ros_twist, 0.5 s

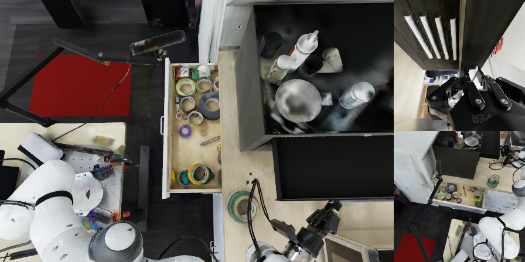R 907 -33 346, 66 75 0, 0 -1 100, 21. Camera 481 37 1091, 0 22 -97, 100 -1 0

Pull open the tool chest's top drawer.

twist: {linear: {x: -0.002, y: 0.002, z: 0.000}, angular: {x: 0.00, y: 0.00, z: 0.01}}
gripper: {position: 0.034}
